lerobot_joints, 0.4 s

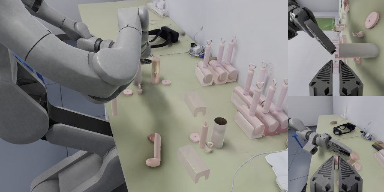R joints -38 -29 -65 -109 47 -55 11, 465 193 124, 19 69 -69, 96 -28 -1, 15. L joints 81 57 37 -68 58 -34 49, 529 215 108, 71 -71 0, 0 0 -100, 26. Camera 161 -839 677, 26 78 -57, 95 -31 0
{"right_j1.pos": -37.9, "right_j2.pos": -29.3, "right_j3.pos": -64.5, "right_j4.pos": -109.3, "right_j5.pos": 47.4, "right_j6.pos": -55.4, "right_j7.pos": 11.0, "right_grip.pos": 12, "left_j1.pos": 80.7, "left_j2.pos": 57.1, "left_j3.pos": 37.3, "left_j4.pos": -67.7, "left_j5.pos": 57.9, "left_j6.pos": -34.1, "left_j7.pos": 49.1, "left_grip.pos": 21}

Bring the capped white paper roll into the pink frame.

{"right_j1.pos": -39.0, "right_j2.pos": -30.2, "right_j3.pos": -62.7, "right_j4.pos": -112.4, "right_j5.pos": 49.3, "right_j6.pos": -57.5, "right_j7.pos": 8.4, "right_grip.pos": 40, "left_j1.pos": 84.1, "left_j2.pos": 59.1, "left_j3.pos": 34.3, "left_j4.pos": -67.5, "left_j5.pos": 53.6, "left_j6.pos": -40.0, "left_j7.pos": 47.3, "left_grip.pos": 52}
